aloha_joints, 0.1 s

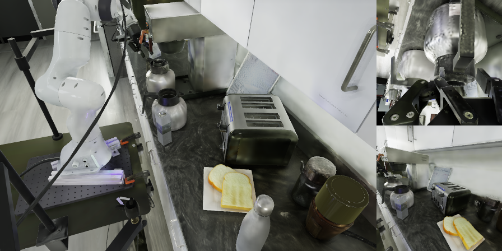R joints 54 29 17 -87 -38 79 137, 345 452 197, 31 -65 -69, 89 46 -4, 53. Camera 178 -796 737, 23 72 -65, 95 -31 0
[0.944, 0.512, 0.304, -1.511, -0.669, 1.374, 2.399, 0.60]

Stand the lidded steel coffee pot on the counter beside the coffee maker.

[0.987, 0.624, 0.281, -1.345, -0.672, 1.278, 2.463, 0.60]
